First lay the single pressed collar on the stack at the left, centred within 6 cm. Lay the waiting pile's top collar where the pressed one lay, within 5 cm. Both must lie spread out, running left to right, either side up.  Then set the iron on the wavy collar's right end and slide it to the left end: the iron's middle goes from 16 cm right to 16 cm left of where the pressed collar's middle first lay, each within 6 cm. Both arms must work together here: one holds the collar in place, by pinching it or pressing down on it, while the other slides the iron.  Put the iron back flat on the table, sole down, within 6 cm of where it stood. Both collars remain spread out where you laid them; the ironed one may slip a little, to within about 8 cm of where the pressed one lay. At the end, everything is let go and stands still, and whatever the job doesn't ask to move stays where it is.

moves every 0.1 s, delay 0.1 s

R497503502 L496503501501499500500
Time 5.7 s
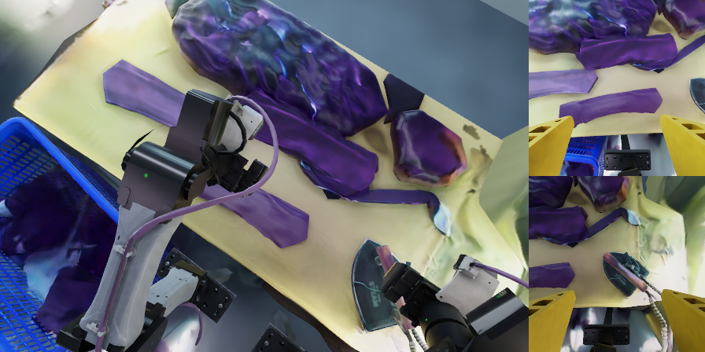C574 R568642236528588537581499442093 L486641298529588538580499441093

R495507504500498500500 L492507502501497500500
R488516509501496500492 L481515505503493499492
R483520514502494499492 L471517508506490498492
R486511511504495498500 L476509507507492498500
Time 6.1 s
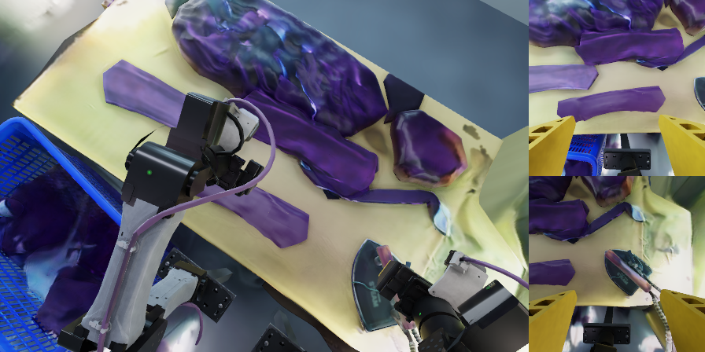C574 R565650238523591536584500446086 L481648298526589537584498446086

R487507513506496496492 L478507510509493498491
R486509515507496496492 L478510513510493498491
R480516517506495497495 L470518513509490498500
R481518518506495497491 L469518514510490498492
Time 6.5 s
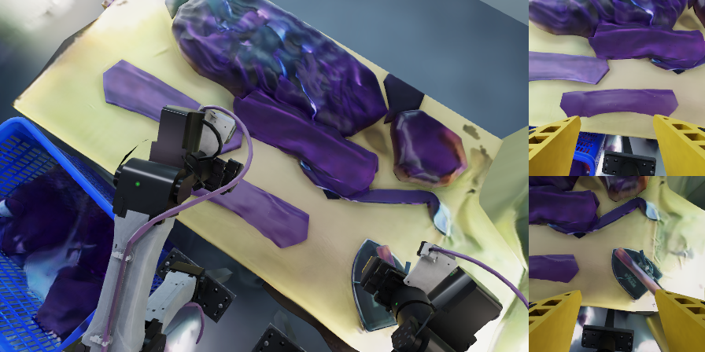C574 R559656242520590539589500453079 L472655300521588543590500457077

R483517519506495496491 L470516516511491497492
R484517519506496496495 L471516516512491497495
R492507514506498496500 L483506514511496498500
R492507514506499496491 L483506514511496498491
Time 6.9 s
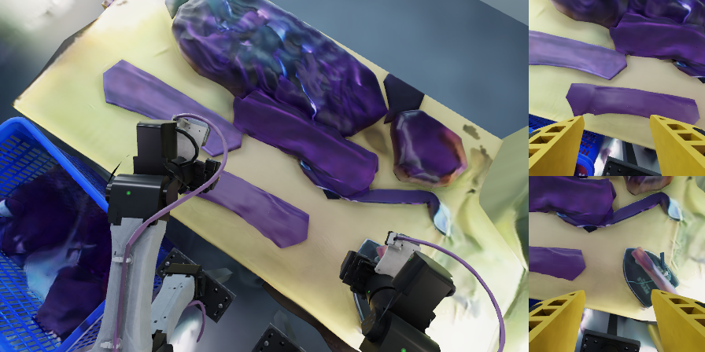C574 R552665247516590541592501462070 L461664302514586549596500471069

R491510515507498496491 L480507516512495498492
R484517517506496496495 L471515515511492498500
R490510513506498497500 L481508512509495499500
R491508515506498496491 L482506514511496499491
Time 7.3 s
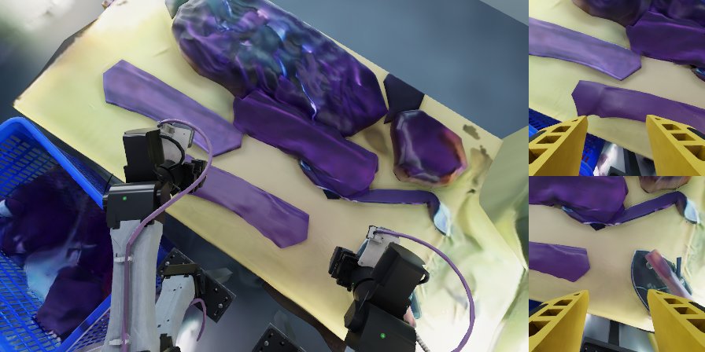C574 R547671250514589543594501467062 L453671304511584553598501480061

R490509517507498496491 L479507516512495499491
R484516518506496497495 L470515516511492499495
R490509514506498498500 L480507514510495500500
R492508515507498497491 L480505516511495500491
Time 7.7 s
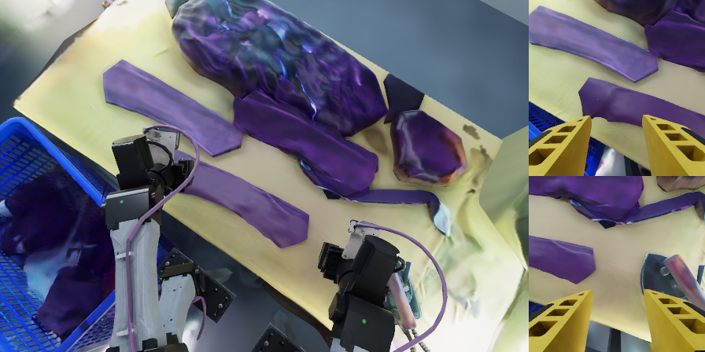C574 R541679254511589545596501474053 L444678306505581558600500491053

R490510518507498497491 L477509518511494500491
R484518520506496498495 L469517517510491499500
R490511516505498498500 L478511515508494499500
R492514517505498498493 L479510516509495499493
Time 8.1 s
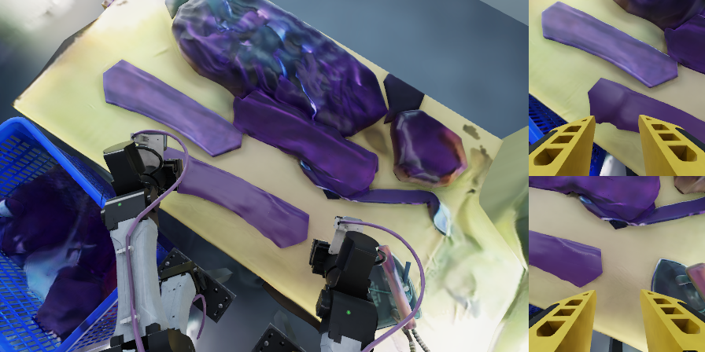C574 R536684258509587548598501480045 L436685308499579561600500501044

R491518518505498498493 L477511518510495500493
R487525519504497498500 L472519517509493499500
R487529518504498499500 L473524516508494499500
R490526519505499498500 L477521516509496500500
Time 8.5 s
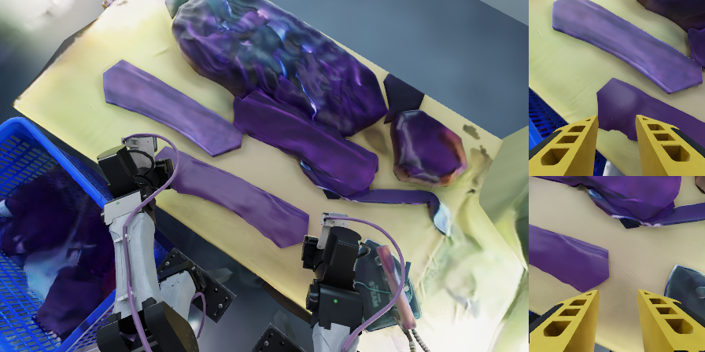C574 R532692261507587549599501485039 L430692310495577563600500508038

R493523518505501498500 L481516516510497501500
R497514516505502498500 L486508515509499501500
R499511514505502499500 L489505515509500501500
R500509511505503499500 L491504513508501501500
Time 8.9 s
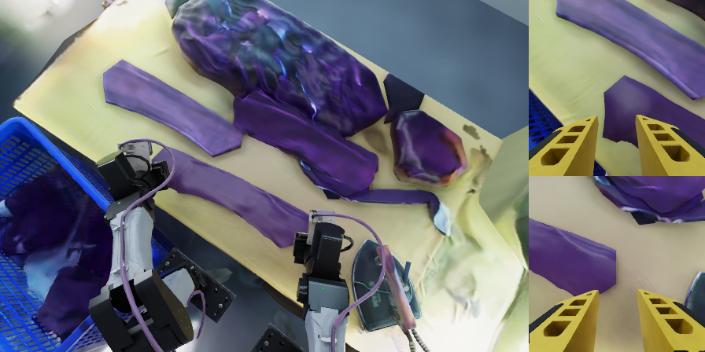C574 R529700264505587550599501488039 L424700312492576565599499513038

R500511509504503499500 L493506510506501501500
R499511507503502499500 L494506508505501500500
R500509507502502499500 L495504508505502500500
R500507507502502499500 L495503507505502500500
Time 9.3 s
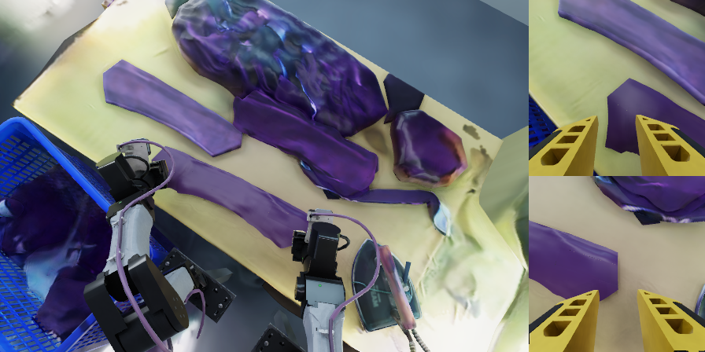C574 R528704265505586551599501487039 L422704314491574566599499514038

R500507506502502499500 L497503506504502501500
R500508504502502499500 L497504506504502501500
R500509504502503499500 L497504506503503501500
R500506504502503499500 L497502505503503501500
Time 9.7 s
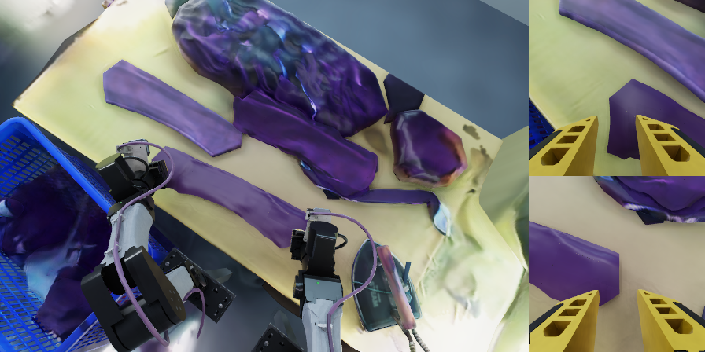C574 R528706266505585552599501488039 L421706314491574567599499515038

R501502504502503499500 L498499505503503501500
R502500504502502499500 L499497505504502501500
R502500503 L500498504503502500500
R502500502 L501499503503502500500
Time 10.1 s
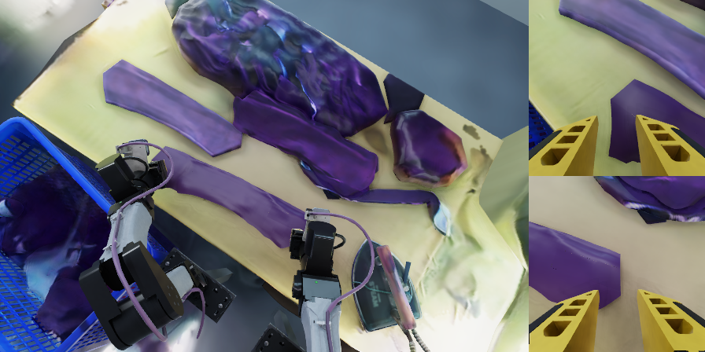C574 R527707267506585553599501487039 L421706315491573567599499514038

R502500502 L501499503502502500500
R501501501 L501499502
L500499502
hold
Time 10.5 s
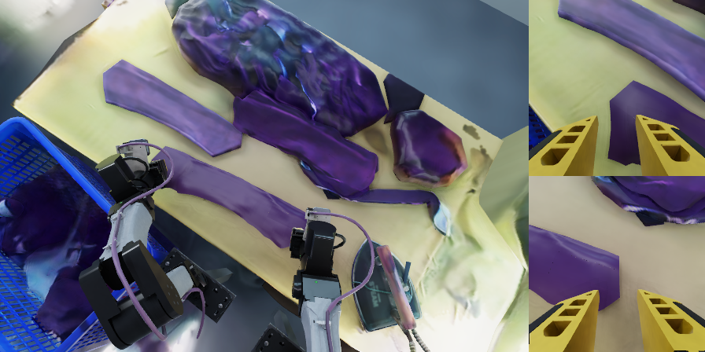C574 R528707267507584553599501486039 L421706315492572569599499513038

hold
hold
hold
R500505503 L499505502
R499510507 L498510505
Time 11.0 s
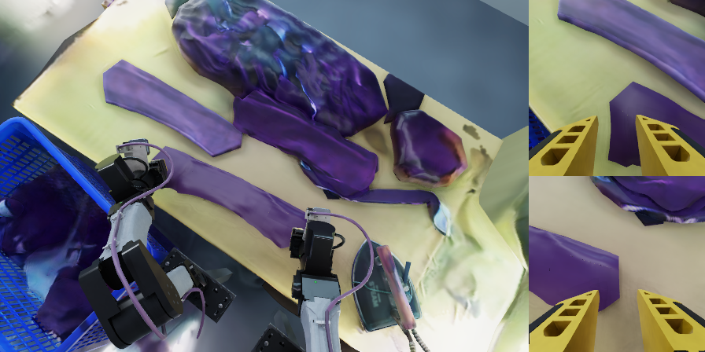C574 R528707267507584553599501486039 L421706316492572569599499513038

R499516510 L497516508
R499516512 L496516509
R500513512 L496513509
R500508511 L497508509
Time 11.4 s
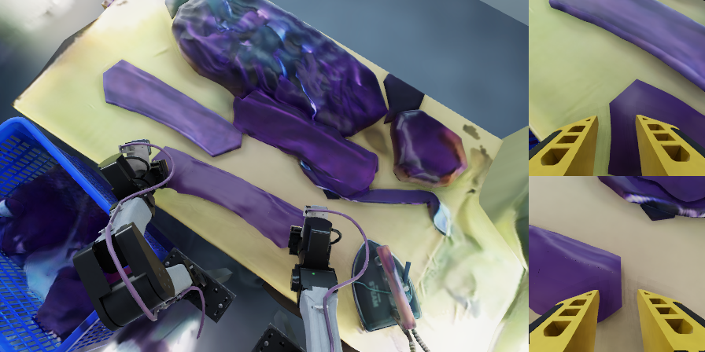C574 R527714270507586551599501486039 L420713317493573567599498513038

R500506508 L498506506
R500505505 L499506503
R500507502 L501507501
R500507501 L501508500
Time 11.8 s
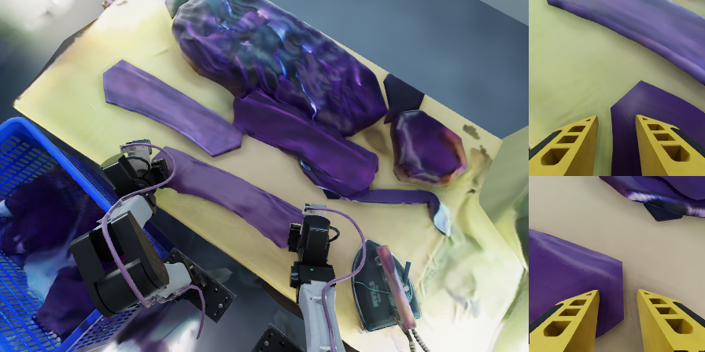C574 R527716271507585552599501486039 L419715318492572569599499513038

R500507500 L501507499
R500507499 L501507499
R500507498 L501505499
R500507497 L501505499
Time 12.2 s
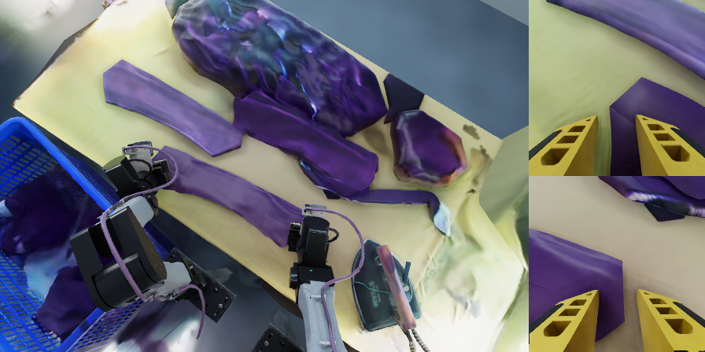C574 R527717272507583555599501486039 L419716318492571570599499512038

R499506496 L501505498
R499506495497499500500 L501505497
R499506494497499500500 L501505496
R499506494497499500500 L502505496
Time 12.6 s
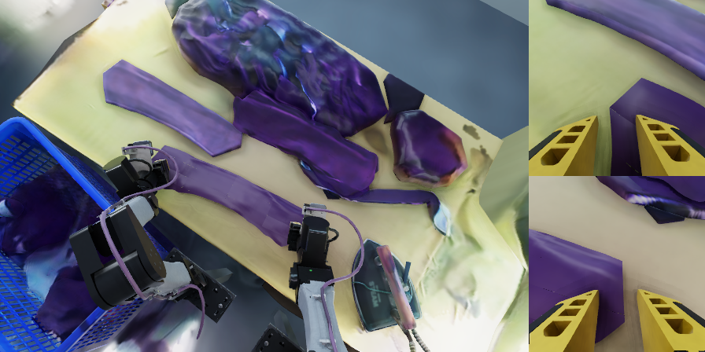C574 R528717272507583555599501486039 L419716319492571570599499512038

R499506494497499500500 L502505497
R499506494497499500500 L501505496
R499506495497499500500 L501505497
R499505495497499500500 L501504497
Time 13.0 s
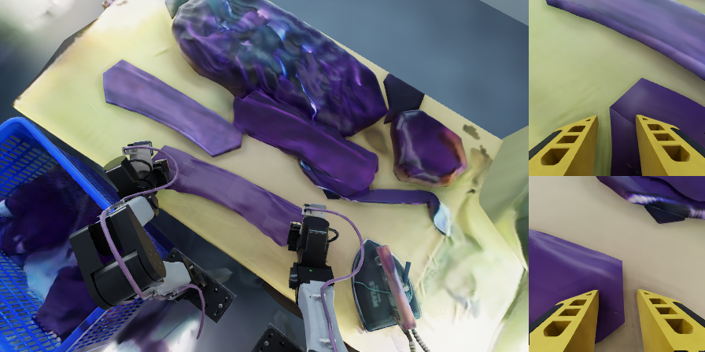C574 R528717272507583555599501486039 L419716319492571570599499512038

R500505495497499500500 L501504497
R499505495497499500500 L501504497
R499505495497499500500 L501504497
R499505495497499500500 L501504497
R499505495497499500500 L501503497
R500505495497499500500 L501503497
R500505495497499500500 L501503497
R499505495497499500500 L501503497
R499505495497499500500 L501503497
R499505495497499500500 L501503497
R499505495497499500500 L501503497
R499505495497499500500 L501503497
R499505495497499500500 L501503498
R500505495497499500500 L501502498
R500505495497499500500 L501502499
R499505495497499500462 L501502498499499499463
R499505495497499500462 L501502499500499499463
R502506493496500499485 L499503497499498500485
R501505492496500500493 L500502498499499500492
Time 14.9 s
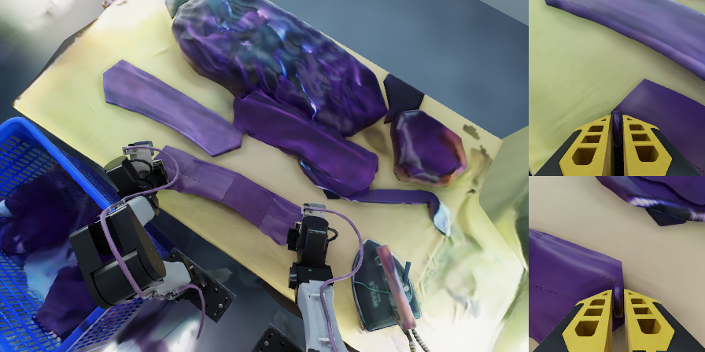C574 R527717273507582556599501486009 L420717319492571570599499512008

R500505492496500500493 L500501498500499500492
R500504493496500500493 L500501499500499500492
R500504494497500500493
R500504494497500500493
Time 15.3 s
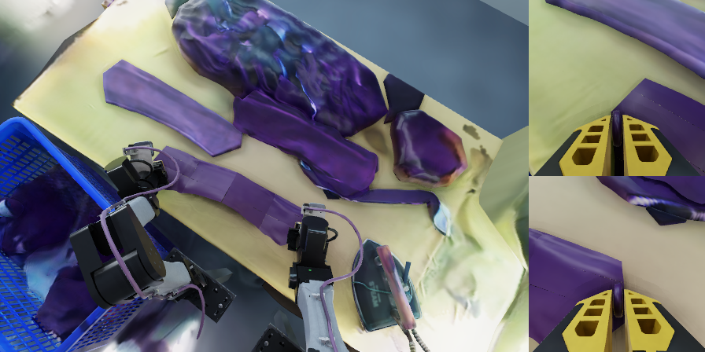C574 R527717273507582556599501486009 L420717319492571570599499513008

R500504494497500500493
R500503495497500500493
R500503495497500500493
R500503495497500500493
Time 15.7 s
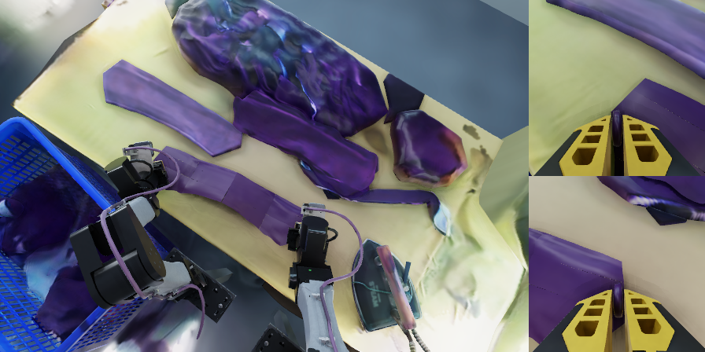C574 R527717273507582556599500486009 L420717319492570570599499513008

R499503495497500500493
R499503495497500500493
R499501495497500501493 L500498499500500502492
R499499496 L500496499501500504492
R498492498498500503493 L501490499504500509492
R496486499499500505493 L501484499506500514492
R493476501501500508493 L502474499508500519492
R492467505503500509493 L502466503511501523492
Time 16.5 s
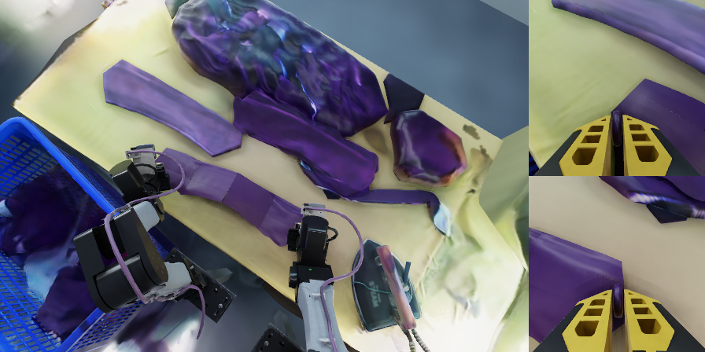C574 R527717272507584554599501486009 L420716316486569571599505515008

R490454511506500510493 L502455506513502525492
R490442519509501510493 L498441513516502525492
R490425528513502509493 L493423522517502522492
R493433529514502507493 L490428526517502517492
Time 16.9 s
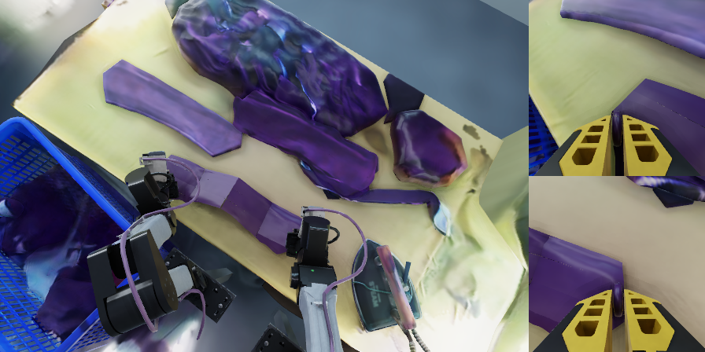C574 R524711269501588547599506487009 L424711312474565572596524514008

R492429528514502506493 L489423528516503514492
R485434531511502506493 L484424538514503511492
R486442530512502505493 L486430537514504509492
R480438538513501504493 L482427544514504508492
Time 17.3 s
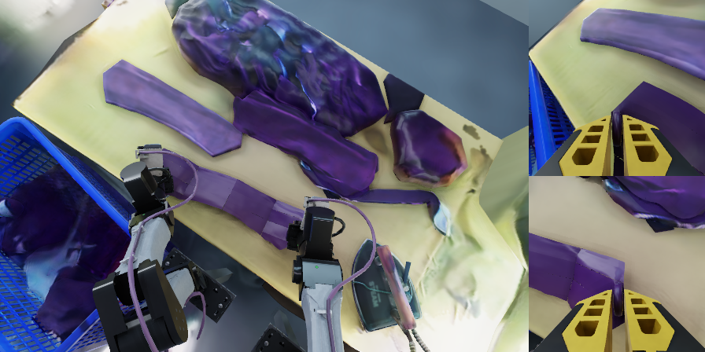C574 R523700272500587549599508486009 L421702315470562573595529515008

R477452539511502503493 L479440545513505507492
R472457547511503503493 L473445552513505506492
R472465550511504502493 L469452555513505506492
R473472548510506502493 L471455556513506505492
